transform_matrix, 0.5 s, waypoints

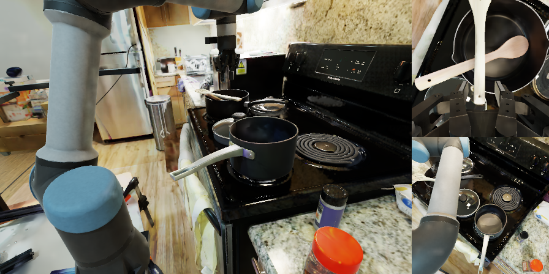R 419 521 251, -1 0 -100, 87 49 0, 40. Camera 181 -315 404, 13 89 -44, 98 -18 -8
matrix: -0.491 0.871 -0.006 0.419 0.871 0.491 0.002 0.521 0.005 -0.004 -1.000 0.251; gripper: 0.040

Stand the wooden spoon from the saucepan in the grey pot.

matrix: -0.493 0.870 -0.005 0.387 0.870 0.493 0.002 0.572 0.004 -0.003 -1.000 0.226
